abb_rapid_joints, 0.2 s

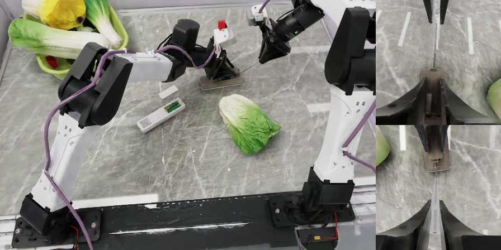R joints -5 127 109 -78 -42 -95, 422 -249 99, -2 68 -74, 100 1 -1, 14. L joints -40 141 98 20 44 14, 418 -166 63, 8 -96 -27, -100 -9 2, 22. Camera -130 9 715, 48 -4 -87, -8 -100 0
T_ROB_R: MoveAbsJ [-4.5,126.6,109.2,-77.8,-42.3,-95.4], vmax, fine, tool0;
T_ROB_R: g_MoveTo 13.6;
T_ROB_L: MoveAbsJ [-39.6,140.8,98.4,20.2,44.4,14.3], vmax, fine, tool0;
T_ROB_L: g_MoveTo 21.5;

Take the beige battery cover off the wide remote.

T_ROB_R: g_MoveTo 0.0;
T_ROB_L: MoveAbsJ [-39.5,141.0,99.0,19.6,44.3,14.4], vmax, fine, tool0;
T_ROB_L: g_MoveTo 17.0;
